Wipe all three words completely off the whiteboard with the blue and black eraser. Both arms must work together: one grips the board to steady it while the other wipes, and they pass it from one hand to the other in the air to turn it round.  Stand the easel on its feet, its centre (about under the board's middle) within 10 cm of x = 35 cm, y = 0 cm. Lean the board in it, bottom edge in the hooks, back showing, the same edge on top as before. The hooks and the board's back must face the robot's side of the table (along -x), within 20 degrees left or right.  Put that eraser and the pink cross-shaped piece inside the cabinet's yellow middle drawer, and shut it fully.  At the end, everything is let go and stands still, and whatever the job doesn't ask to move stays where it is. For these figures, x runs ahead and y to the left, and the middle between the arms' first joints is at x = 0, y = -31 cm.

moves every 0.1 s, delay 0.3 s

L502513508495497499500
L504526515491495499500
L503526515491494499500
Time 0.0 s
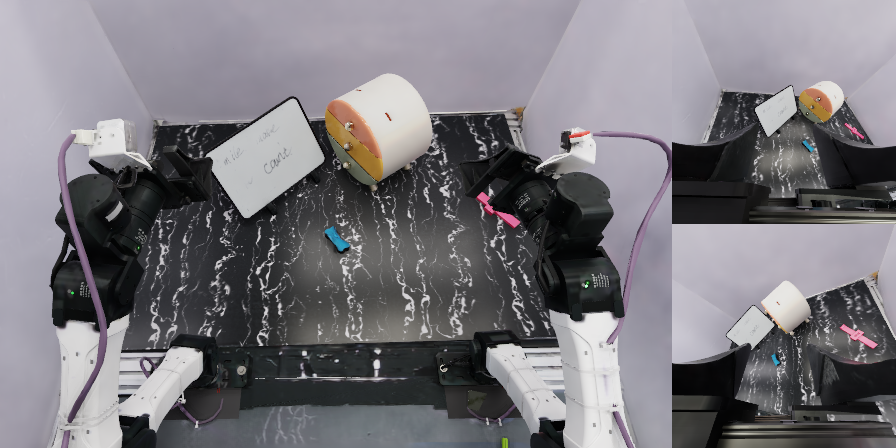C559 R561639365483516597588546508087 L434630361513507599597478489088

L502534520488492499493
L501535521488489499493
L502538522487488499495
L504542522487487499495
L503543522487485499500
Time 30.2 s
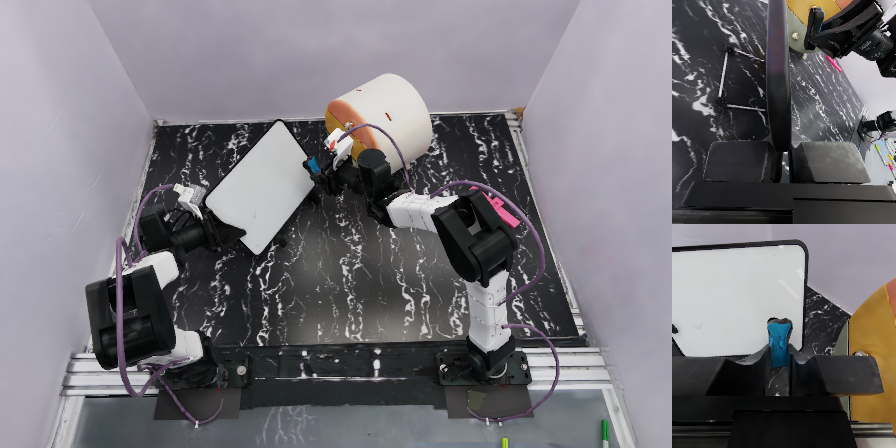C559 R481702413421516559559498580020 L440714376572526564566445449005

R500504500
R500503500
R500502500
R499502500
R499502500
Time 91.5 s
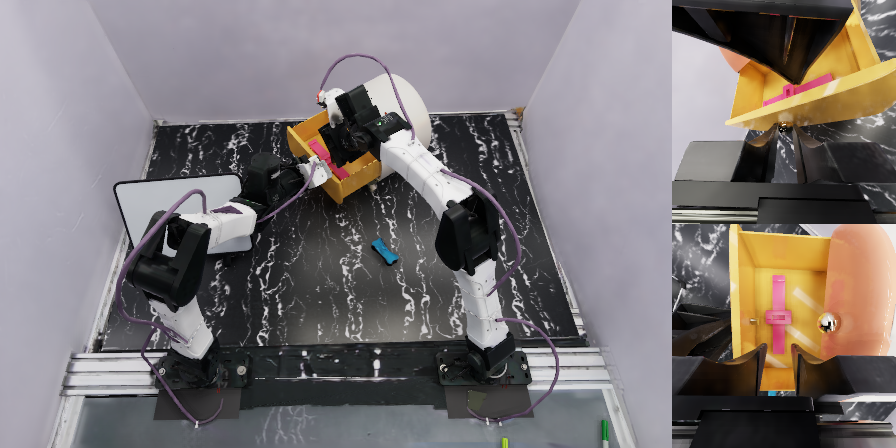C559 R497691420460570558579495561037 L480705415563528573546562436023

R512437458507500508500
R516447453504500506500
R519466452502500505507
R519482454500501504507
R521499453497500502505
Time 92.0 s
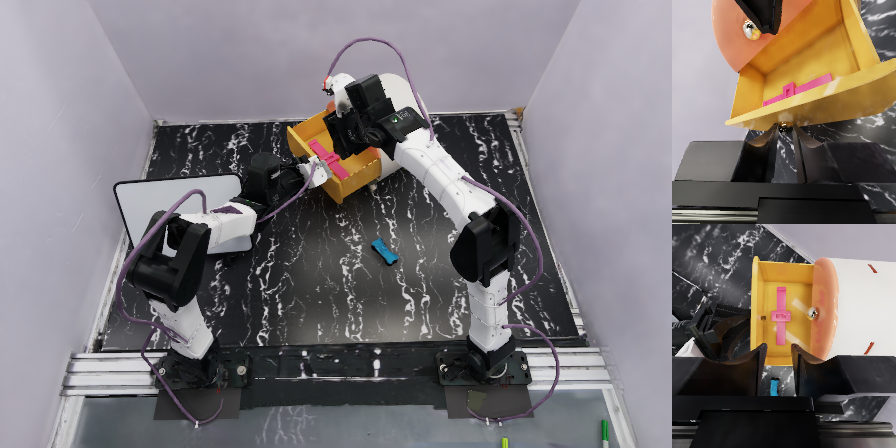C559 R501677412456565563579495561037 L480705415563528573546562436023

R518505459497500502500
R515506465499500503500
R514510468500501503500
R507501478501501504500
R505502481501500504507
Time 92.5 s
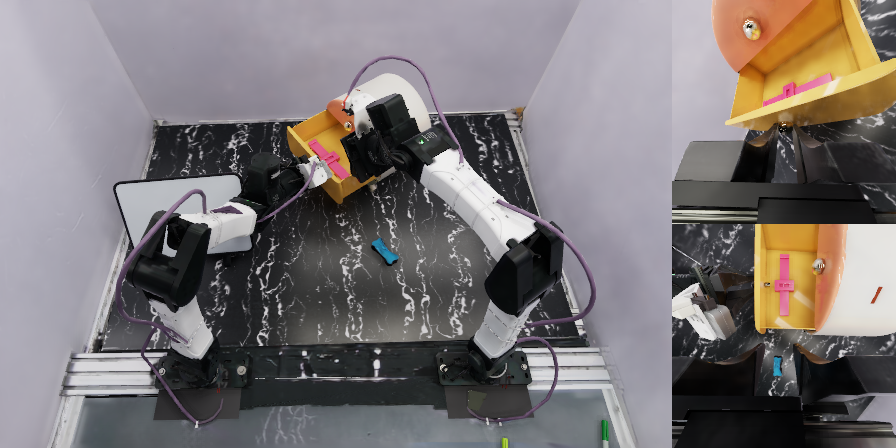C559 R510681397459569559579496561043 L480705415563528573546562436023

R505505483502500504507
R510516476500500503505
R506508480501500503500
R505505483502500504500
R505506484503500504500
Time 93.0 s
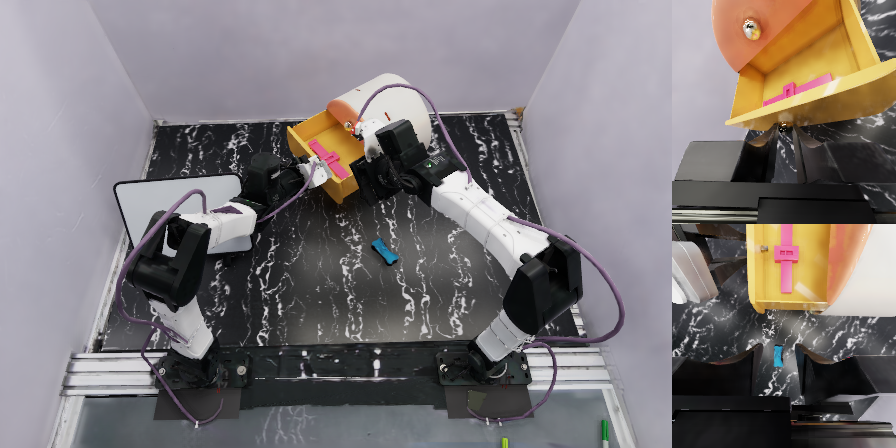C559 R516692388461574555580497560050 L480705415563528573546562436023

R509516478501500503500
R506508483501500503500
R505507485502500503507
R505509485502500504507
R510518479501500503505
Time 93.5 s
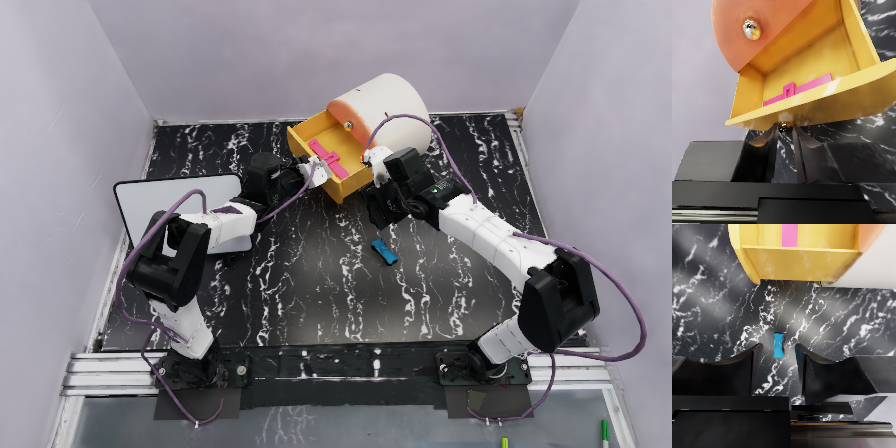C559 R522703380463577552580497560050 L480705415563528573546562436023

R507510484501500503500
R506509485502500503500
R505508487502500503500
R508513483501500503500
R507511485
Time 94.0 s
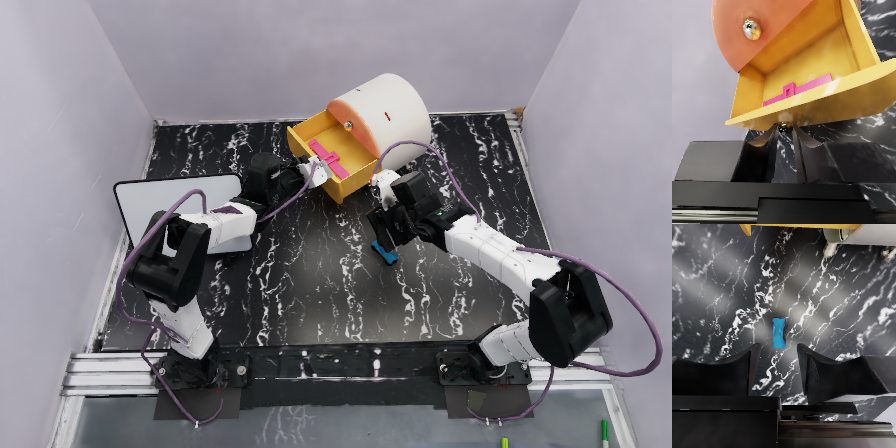C559 R526713374464579550580497561056 L480705415563528573546562436023

R502502492502500503500
R500499495503500504505
R500498496503500504505
R501500493502500503500
R501499494501500503500
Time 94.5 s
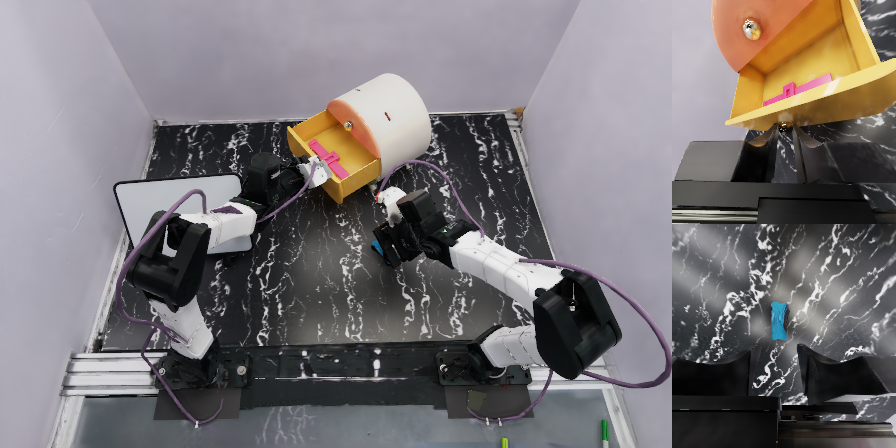C559 R530721368465580549580498560059 L480705415563528573546562436023

R500498496502500503500
R500498496502500503500
R500498495502500503500
R500497495502500503500
R499496497502500503500
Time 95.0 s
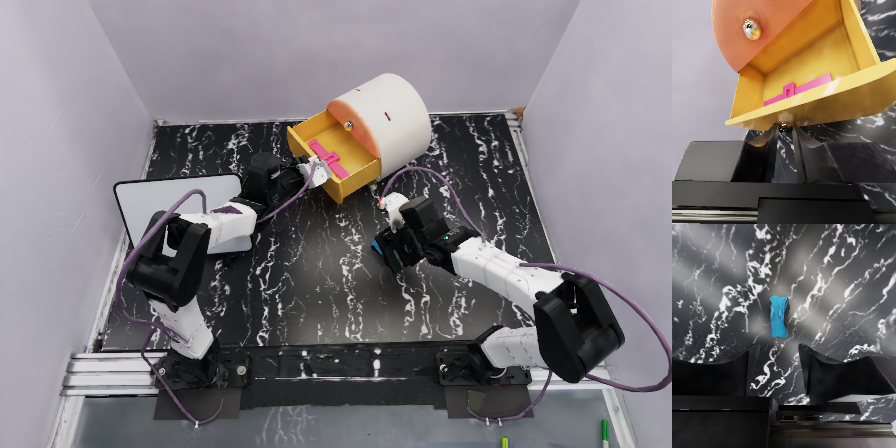C559 R532724365466580548580498560061 L480705415563528573546562436023

R498494498502500503500
R498493499502500503500
R497492500502500503500
R497492499502500503500
R497492500501500503500
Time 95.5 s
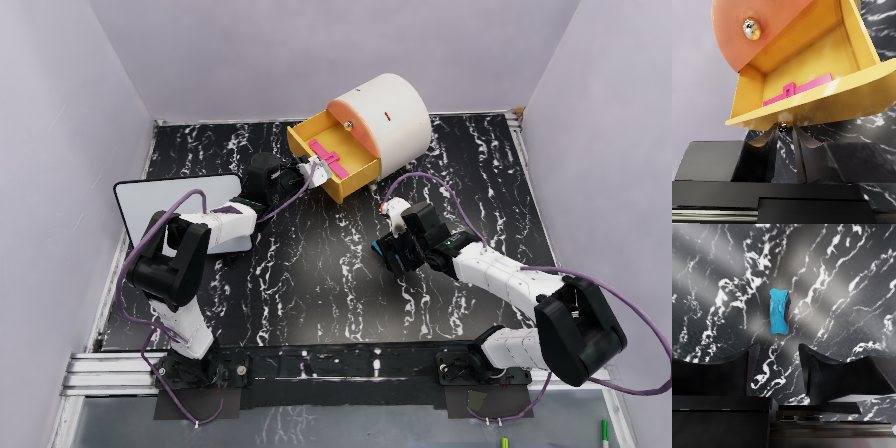C559 R532725364465580549580498560061 L480705415563528573546562436023

R497492500501500503500
R498493499
R498495499
R499497499
hold
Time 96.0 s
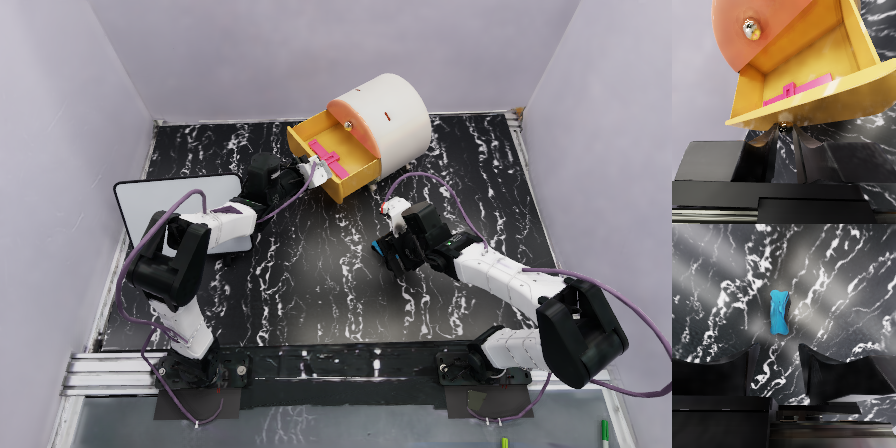C559 R532724364464579549580498561061 L480705415563528573546562436023

hold
hold
R496509506
R491517512
R487524518
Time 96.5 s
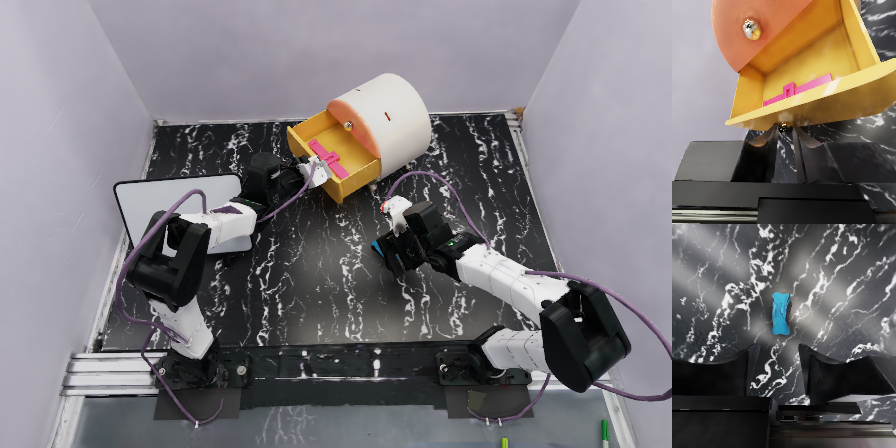C559 R531723364463578550579499561061 L480705415563528573546562436023

R484525521
R483520522503500501500
R482515523505499502500
R483510521505499502500
R485506519505500502500
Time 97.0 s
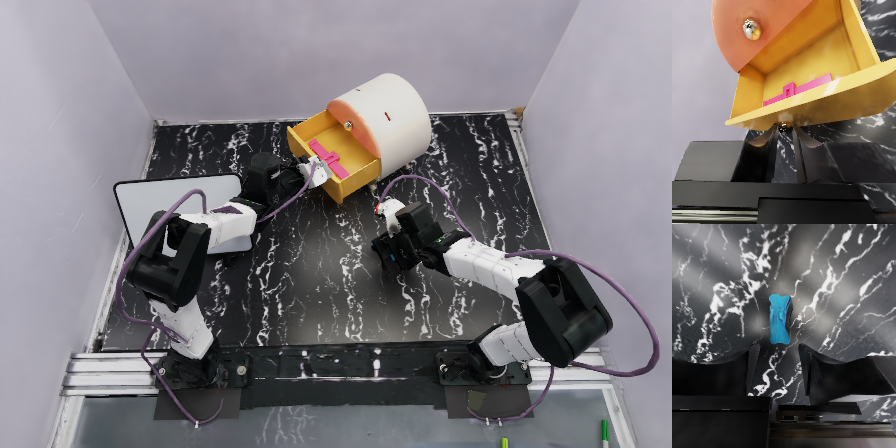C559 R529733367465582546580500560061 L480705415563528573546562436023

R488500515505500502500
R491500511504500501500
R493500507
R494500505
R495500504501499500460
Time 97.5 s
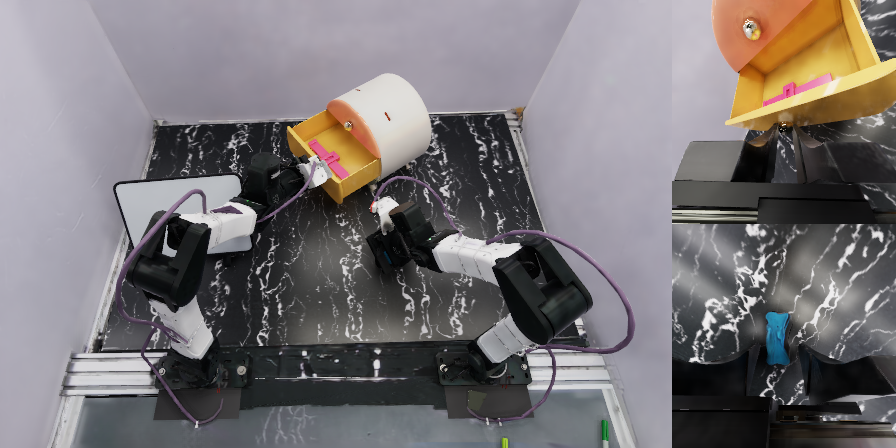C559 R527736372464579549580500560061 L480705415563528573546562436023

R495500504501499500460
R495500503501499500460
R496500502500499500476
R497500501500499500477
R499500501500500500477
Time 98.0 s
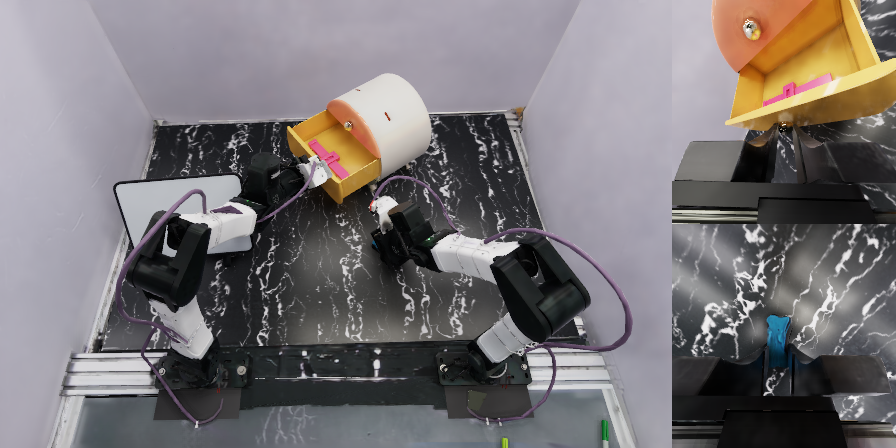C559 R526736373464579550580499560024 L480705415563528573546562436023

R500486500
R500472500
R498453503
R496437506503500502490
R495427508504500503490
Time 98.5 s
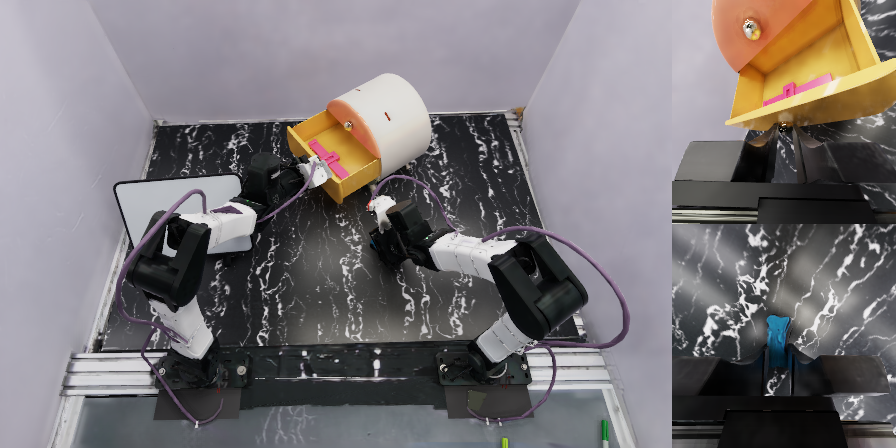C559 R525734373464580549580499560024 L480705415563528573546562436023

R496428505504500503490
R499431502503500502490
R501432500502500502490
R501432500503501503490
R500431501503501503490
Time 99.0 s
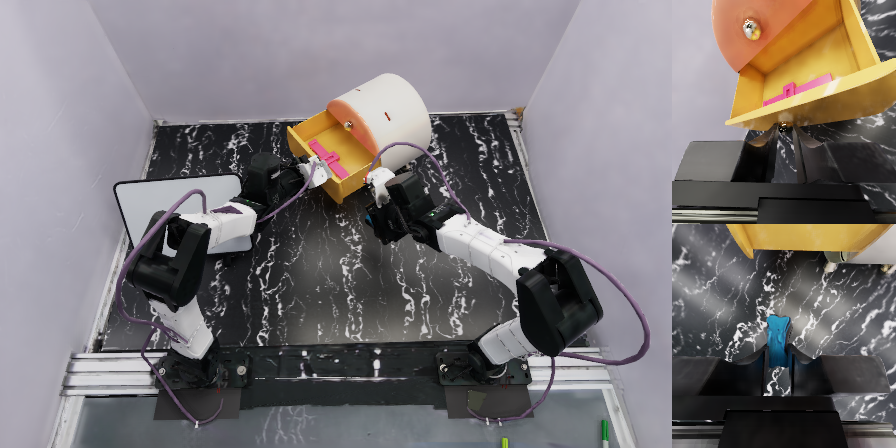C559 R520707380460573555580498560024 L480705415563528573546562436023

R497437505504500503490
R494443509503500503490
R487457518502500502490
R482471524500500501490
R479483529499500501490
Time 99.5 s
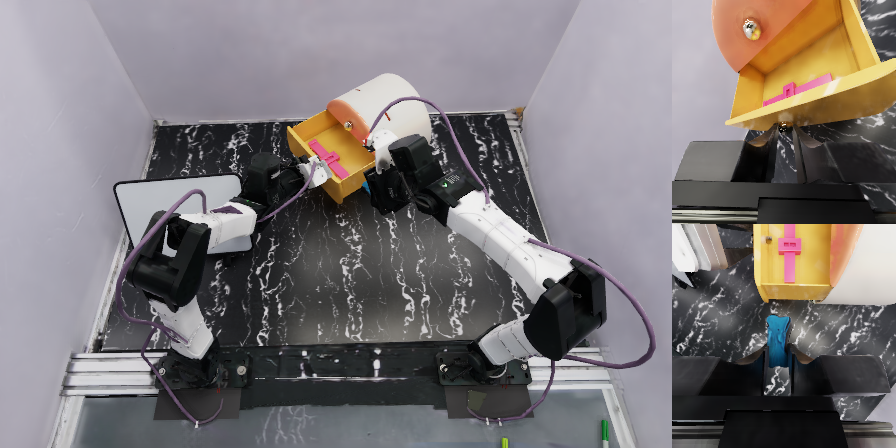C559 R517682385456566561580498560024 L480705415563528573546562436023

R480487530500500501490
R485488523
R485488522502500502490
R487488521
R487488522502501502490
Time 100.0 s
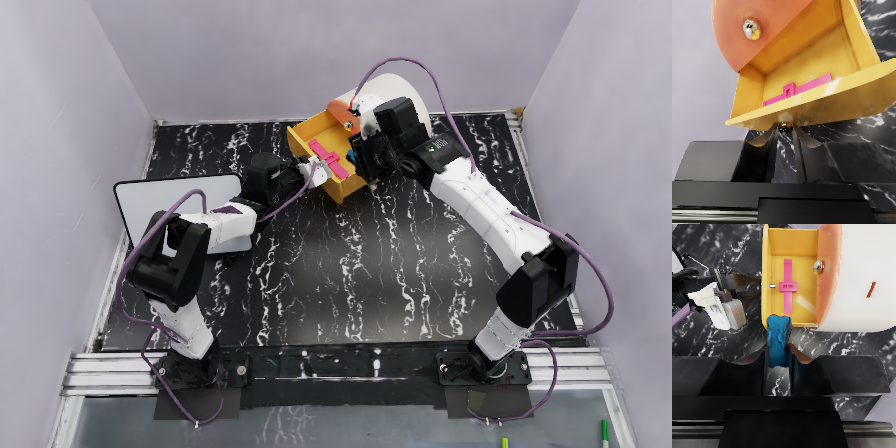C559 R508674398455564562580498560024 L480705415563528573546562436023

R490490518
R493493513501501501490
R496493510
R496492509502501502490
R497492509
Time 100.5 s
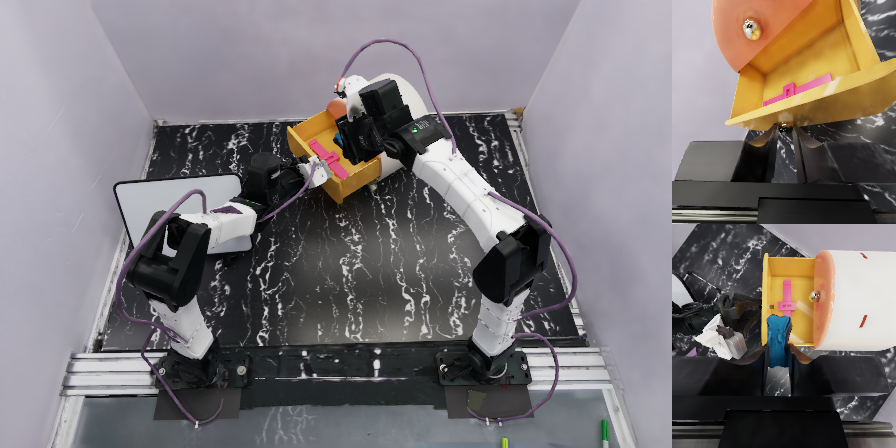C559 R502672406454563563580499560024 L480705415563528573546562436023

R498493508
R497491509
R497491509
R498491508
R500493504
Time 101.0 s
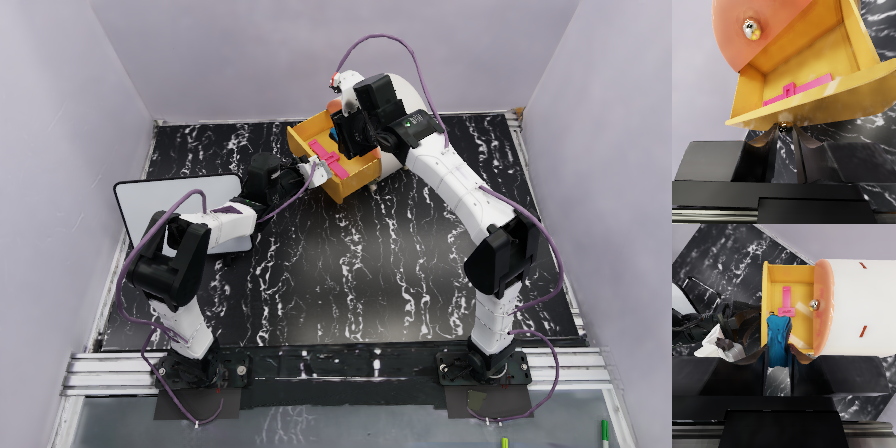C559 R499672410453562564580499560024 L480705415563528573546562436023

R502495501
R503495498
R503494499
R502494499
R503494499
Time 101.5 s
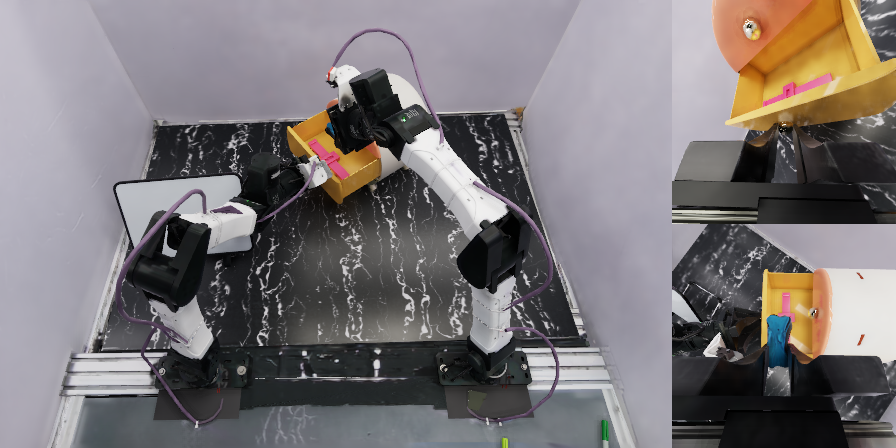C559 R498671412453561564580499560024 L480705415563528573546562436023

R502494499
R502495499
R502495499
R501495500
R501496500
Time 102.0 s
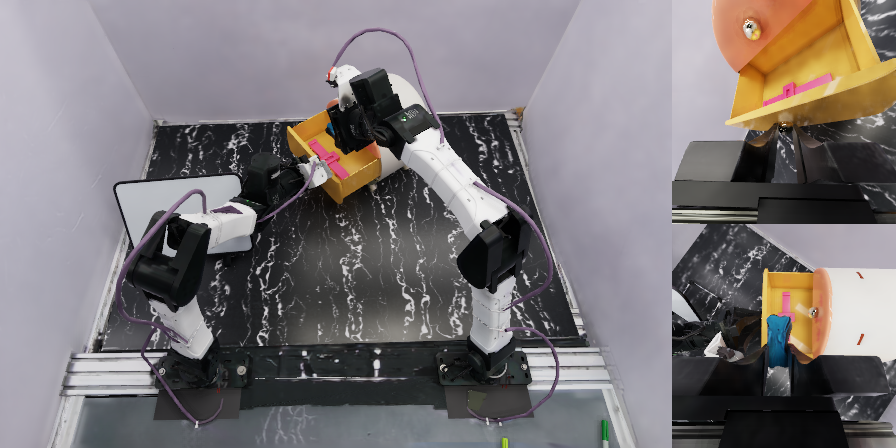C559 R498671411453562564580499560024 L480705415563528573546562436023

R501496500
R501497500
R501497500
R501497500
R501497500
R501497500
R501497500
R501497500
R501497500
R501497500
R501498500
R500510503499500499490
R500522506496500497490
R499535509494500495490
R498548511491500493490
R497561514489499491490
R496569515487499490490
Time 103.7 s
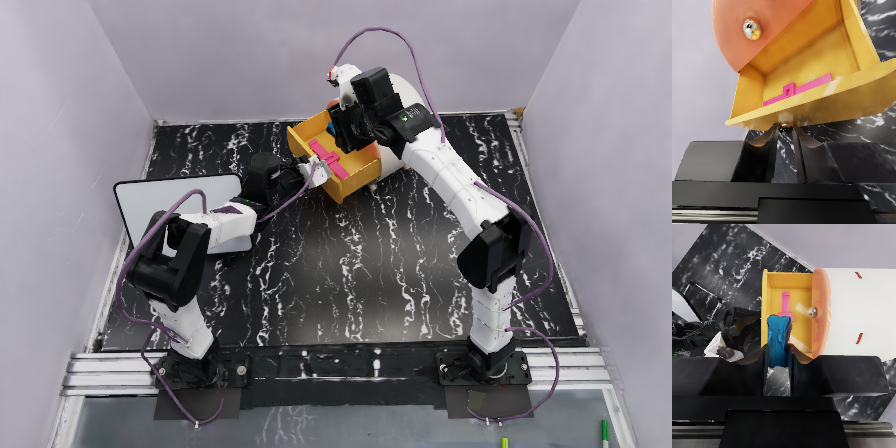C559 R499672412454562564581499559024 L480705415563528573546562436023

R498569514487499490490
R499564512487499490490
R499557510489498491490
R499553508491498492490
R501548503493498493490
